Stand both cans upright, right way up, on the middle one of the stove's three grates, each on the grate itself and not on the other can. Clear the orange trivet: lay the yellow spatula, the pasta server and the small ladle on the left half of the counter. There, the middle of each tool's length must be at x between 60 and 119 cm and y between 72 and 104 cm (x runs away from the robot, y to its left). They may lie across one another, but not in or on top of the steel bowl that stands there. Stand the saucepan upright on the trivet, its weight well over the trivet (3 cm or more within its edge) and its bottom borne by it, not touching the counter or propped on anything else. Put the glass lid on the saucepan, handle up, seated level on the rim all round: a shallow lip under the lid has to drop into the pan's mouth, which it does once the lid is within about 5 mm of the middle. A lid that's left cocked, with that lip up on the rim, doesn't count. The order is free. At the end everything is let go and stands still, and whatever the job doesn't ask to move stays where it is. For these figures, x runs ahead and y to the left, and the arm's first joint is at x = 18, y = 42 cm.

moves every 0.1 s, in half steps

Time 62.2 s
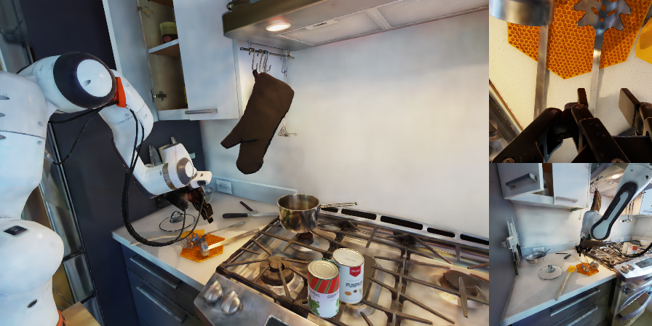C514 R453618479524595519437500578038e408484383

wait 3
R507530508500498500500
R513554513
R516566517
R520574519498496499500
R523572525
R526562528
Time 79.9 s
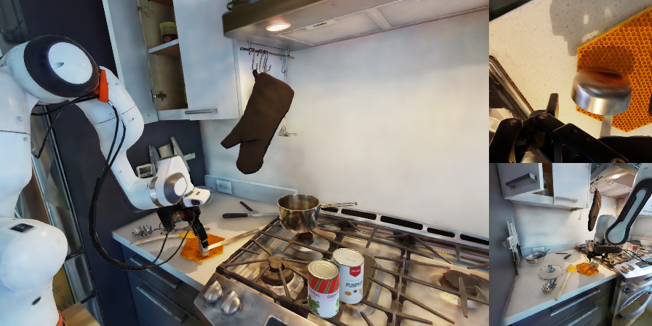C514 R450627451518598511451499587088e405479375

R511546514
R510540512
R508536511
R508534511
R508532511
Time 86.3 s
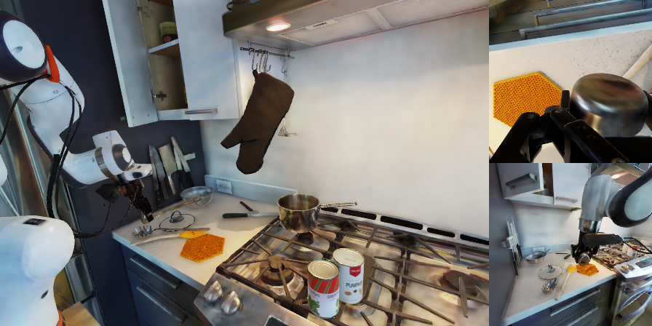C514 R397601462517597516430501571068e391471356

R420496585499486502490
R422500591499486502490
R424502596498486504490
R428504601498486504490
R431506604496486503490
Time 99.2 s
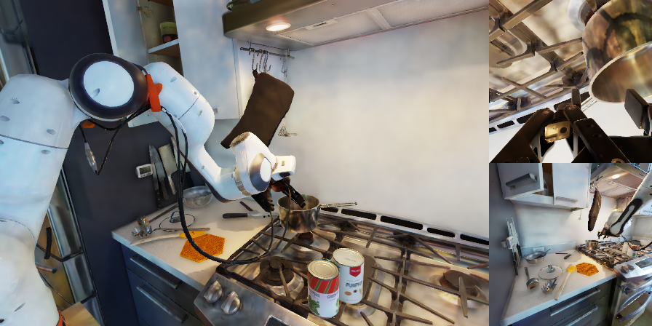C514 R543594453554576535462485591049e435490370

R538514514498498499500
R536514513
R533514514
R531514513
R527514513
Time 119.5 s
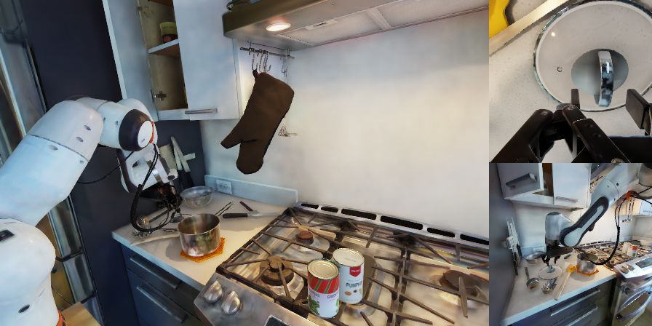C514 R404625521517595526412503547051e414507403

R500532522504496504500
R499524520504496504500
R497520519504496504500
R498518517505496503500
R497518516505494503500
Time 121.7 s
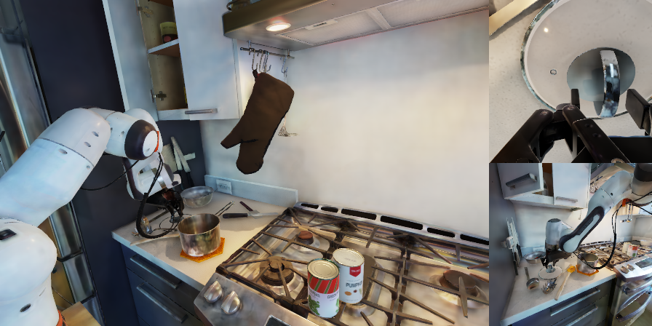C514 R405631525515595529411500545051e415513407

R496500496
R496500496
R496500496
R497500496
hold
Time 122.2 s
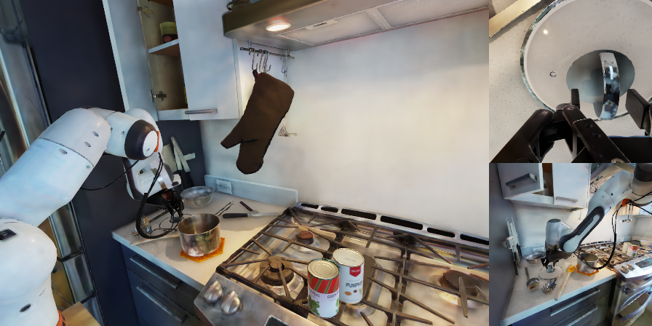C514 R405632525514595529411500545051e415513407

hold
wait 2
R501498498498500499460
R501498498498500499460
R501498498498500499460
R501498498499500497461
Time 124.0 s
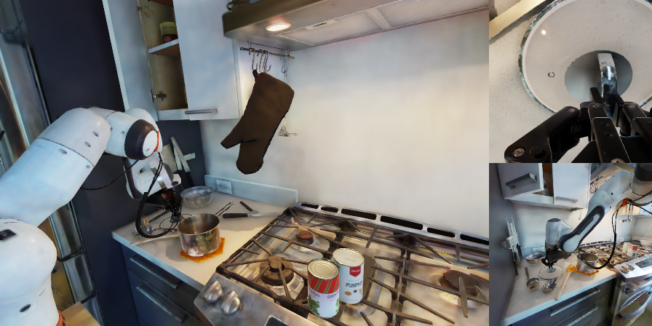C514 R405631525515595528411501545013e415511406

R510402512
R515368510
R536364477
R552372443
R565390409
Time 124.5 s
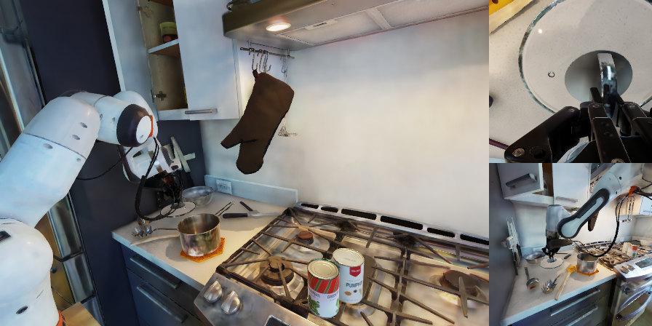C514 R410611523516595528411502545013e415502399

R571402388
R564418389
R555430398
R545438409507500504490
R542450416507500504490
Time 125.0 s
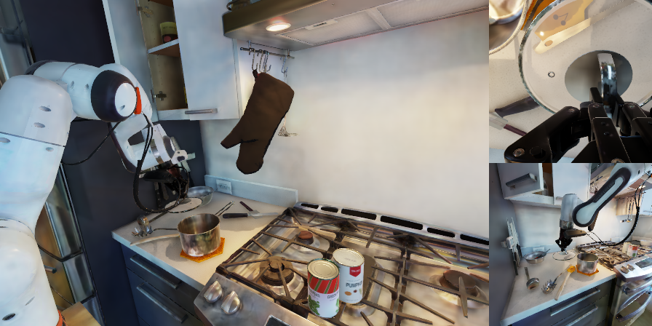C514 R423600505516596525411503545013e415487383

R544458419510500503490
R548462421510500503490
R551468420510500503490
R552470421511500501490
R554470422510500498490
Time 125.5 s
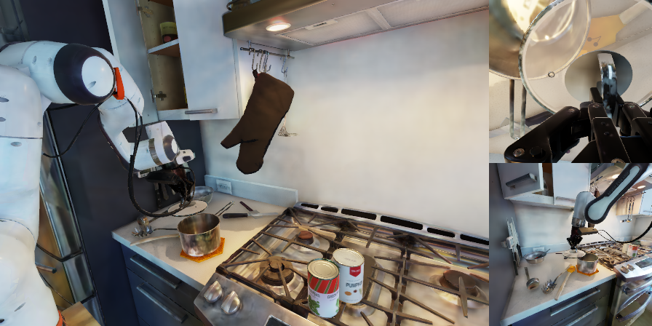C514 R432598489514596524411501545013e412479371

R553472424510500498490
R553472428510500498490
R550472435513500497490
R544472452513500497490
R536480464512502495490
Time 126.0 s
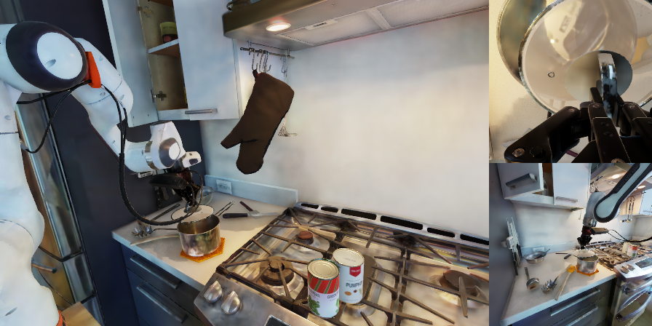C514 R441597474512596524411500545013e405474363

R530486475512502495490
R526490484512502495490
R525490490513502497490
R526488497513502497490
R526486502513502497490
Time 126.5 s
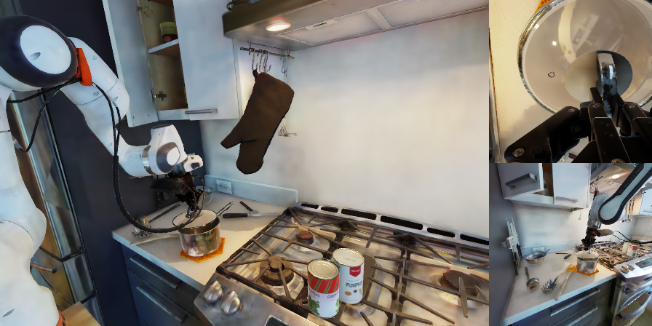C514 R443600468513596524411501545013e403473361

R525484503511502496490
R525484503511502496490
R525482503513502495490
R523480507513502495490
R522478511513502495490
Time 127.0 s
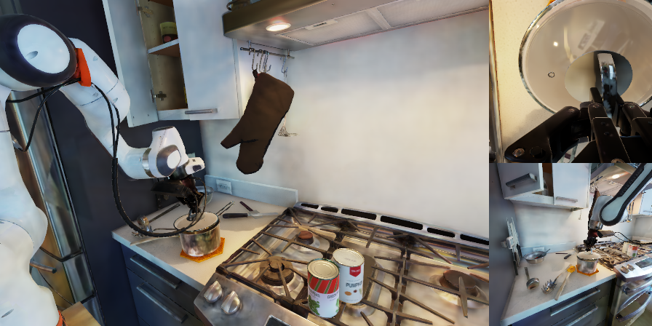C514 R445601466513596524411501545013e403473361

R520476514512502495490
R519476516511502496490
R518474518511502496490
R518476518511502496490
R515478514509502495490
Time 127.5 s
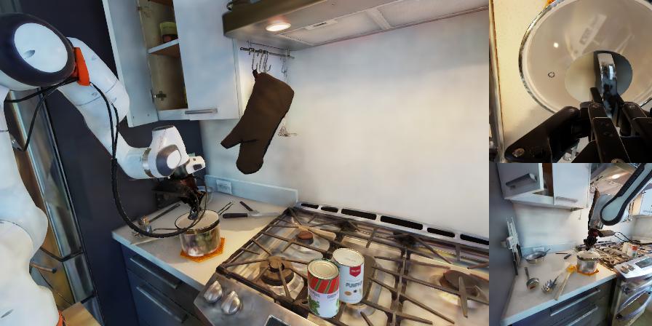C514 R446600467514595527411500545013e403473361

R511486510506500496490
R504494504
hold
hold
hold
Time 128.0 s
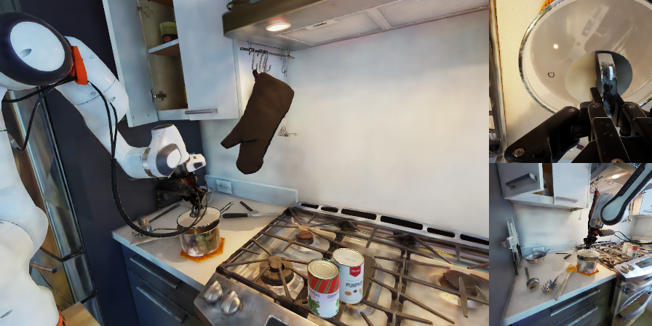C514 R447598468515595529411501545013e402473360

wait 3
R496510504
R492518507
R492518507
R493524510
R493526510
R495530511
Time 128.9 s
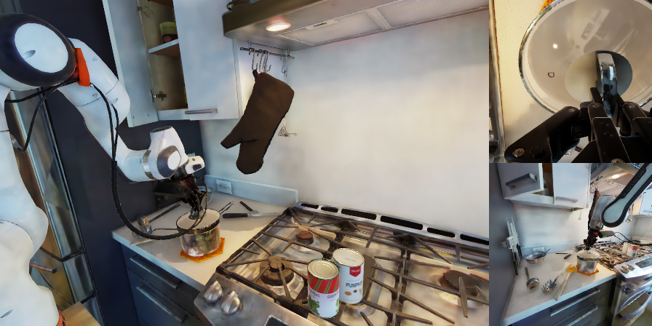C514 R446600467516595528410502544013e404473361

R497530510
R497532510
R495528511
R495522511
R494516513
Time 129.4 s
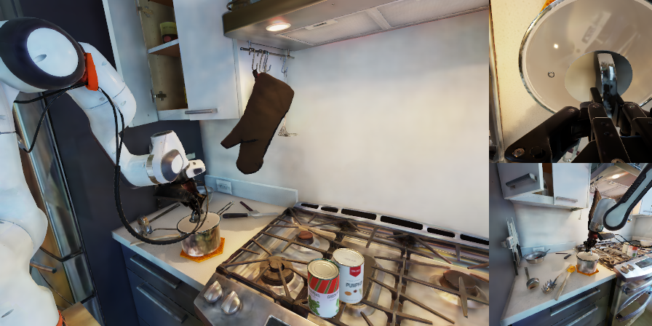C514 R446604467515595528410501544013e407474362

R496512512
R496510512
R496510512
R496508512
R499506511
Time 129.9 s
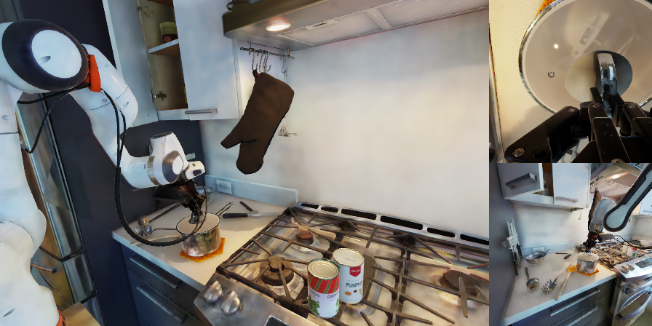C514 R446605468515595528411501545013e408475363

R502502510
R502500505
hold
hold
hold
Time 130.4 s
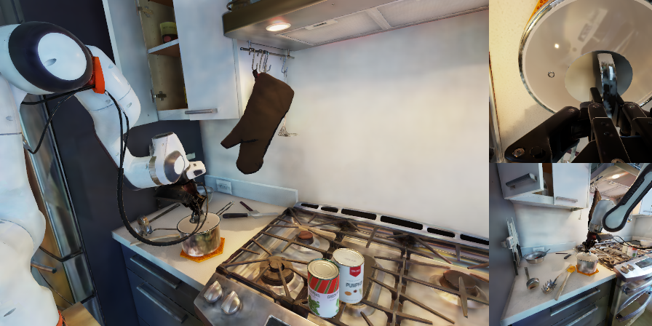C514 R446605469515595529411500545013e409475363

hold
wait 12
R499500497500500500540
R499500497500500500540
R499500497500500500540
R499502497499500502533
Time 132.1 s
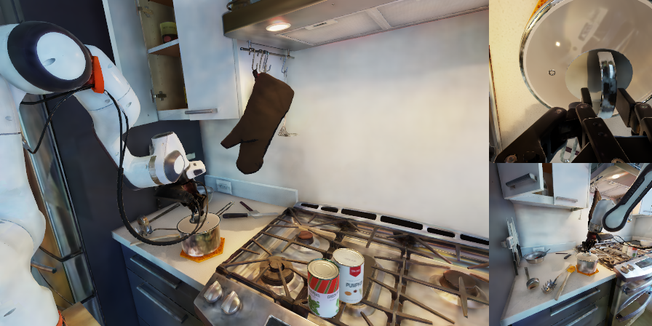C514 R446605469515594529411500545036e409475363

R499502497499500502524
R500504496499500502515
R500504496499500502507
R500504496
R499502497
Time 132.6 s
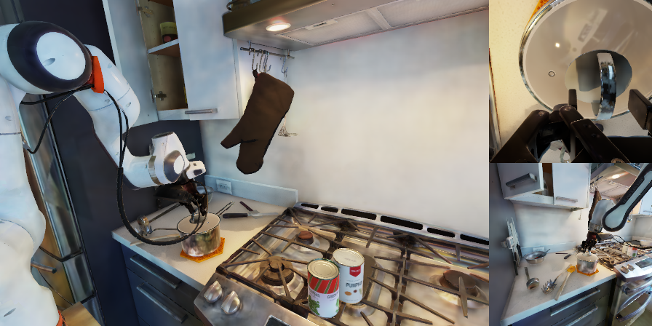C514 R446605469515595529411500545056e409475363

hold
hold
hold
hold
hold
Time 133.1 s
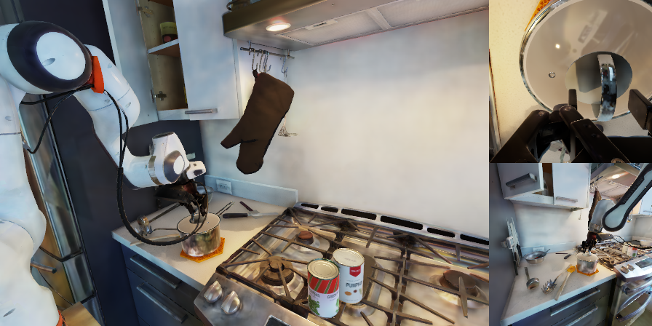C514 R446605469514595529411500545056e407475363

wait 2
R495458488
R488416474
R484376461
R483352449497500492500
R486386455499500488500
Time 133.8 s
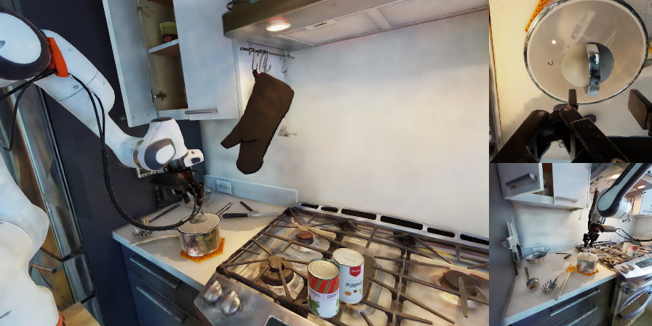C514 R443590466511595529411496545056e393472357

R490426466499500488500
R496468476499500493500
R503492484
R506498492
R505496498
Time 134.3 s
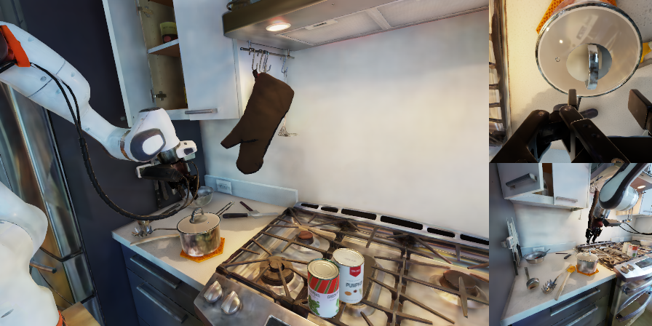C514 R442584462515595528411501545056e382471352

R503496504
R497496505
R496498504
R497498505
hold
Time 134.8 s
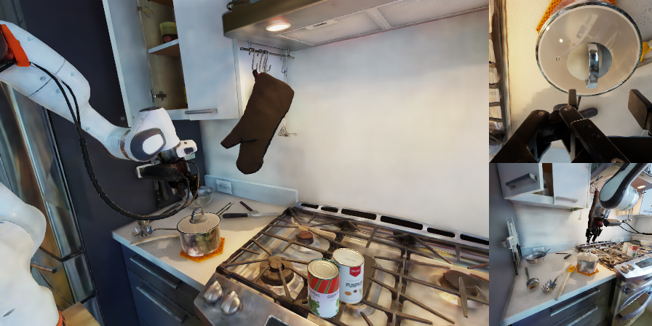C514 R442584462515595529411500545056e382471352

hold
hold
hold
hold
hold
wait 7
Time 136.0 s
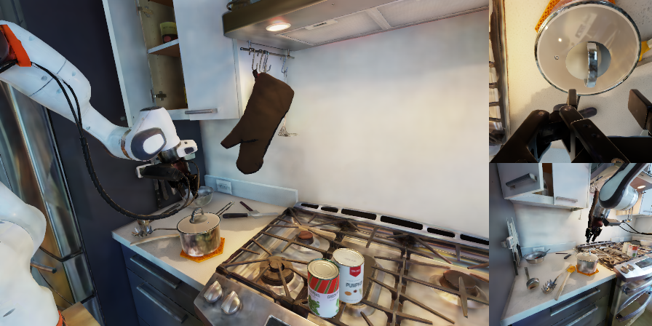C514 R442584462514595529411500545056e383471352

hold
hold
hold
hold
hold
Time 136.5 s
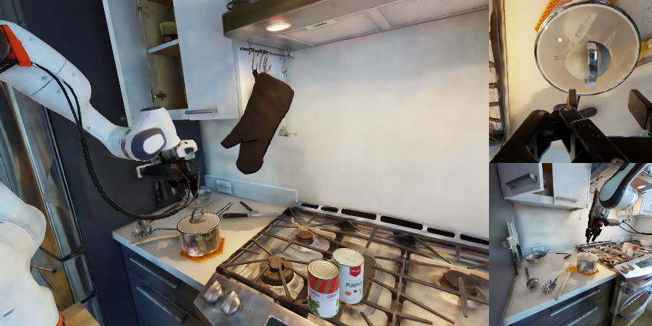C514 R442584462514595529411500545056e383471352

done
